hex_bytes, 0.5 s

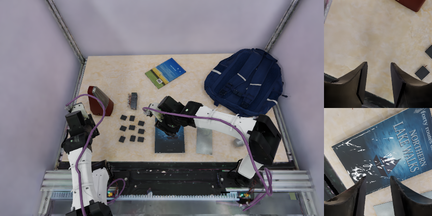R 4 850 359, -43 88 20, 40 -1 92, 35. L -362 841 353, -28 73 62, 91 0 41, 36. Camera 970, -3 87 49, 100 3 0

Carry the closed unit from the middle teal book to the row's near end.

7F77FD7FA7F68097FF9A6800800800800800800984
